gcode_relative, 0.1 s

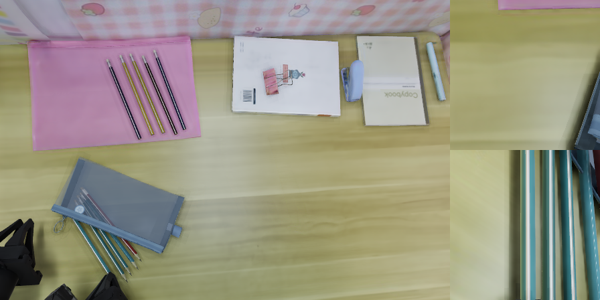R 278 136 27, 58 17 -80, 52 -83 20, 6. L 385 268 69, 76 -1 -65, -2 -100 0, 14. Camera 403 -47 624, 17 -7 -98, -6 -100 6

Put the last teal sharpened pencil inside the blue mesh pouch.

T1 G91 G1 X-0.3 Y0.3 Z0.4 A0.0 B0.0 C0.0 S0.8
